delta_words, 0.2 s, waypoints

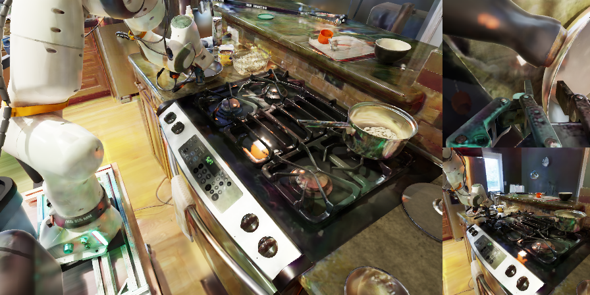R -84 567 1060, 14 86 49, -7 -48 87, 33. Camera 802, 0 68 73, 100 0 0

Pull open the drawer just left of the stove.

R left 1 up 1 near 2 tipaway 0 open 1
